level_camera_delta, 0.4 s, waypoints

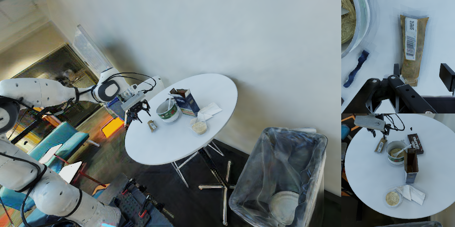R -432 447 794, -1 100 -1, -89 -1 -46, 60. Camera 519, -29 50 81, 87 50 0

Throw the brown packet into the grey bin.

R505538499502500499501
